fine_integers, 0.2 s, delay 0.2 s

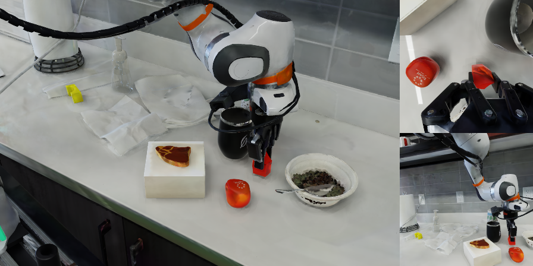R 546 -287 47, 1 -1 -100, 97 24 1, 34. Camera -157 -792 687, 58 59 -55, 72 -70 1
54584,-28700,4724,19203,24656,-65,3427

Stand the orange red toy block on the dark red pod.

47636,-22919,13063,19313,24760,-107,0
